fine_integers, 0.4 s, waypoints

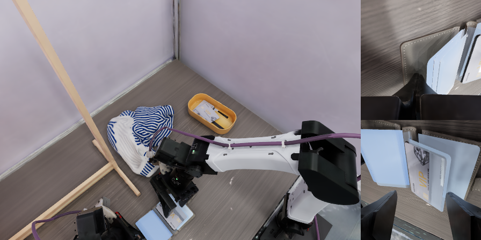R 268 -89 53, 10 46 -88, -8 -88 -47, 58. L 283 24 15, 9 -54 -84, -6 -84 54, 0. Camera 148 6 759, 38 -39 -84, -71 -70 0
26783,-8931,5278,-26468,1428,-1051,5755,28337,2404,1456,25691,-373,1381,0

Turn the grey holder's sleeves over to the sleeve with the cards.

26993,-7845,7720,-23965,1135,-1166,5628,27907,2482,689,25882,-503,1328,40
